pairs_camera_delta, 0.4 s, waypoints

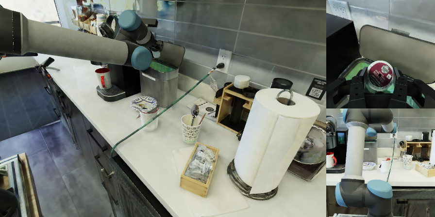R -40 -313 930, 30 5 95, 93 20 -31, 42. Camera 555, 1 -84 -55

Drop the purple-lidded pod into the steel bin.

position x=+12 y=+4 z=+6 rotation rx=+0.2 ry=-0.7 rz=-0.5 grip=-40
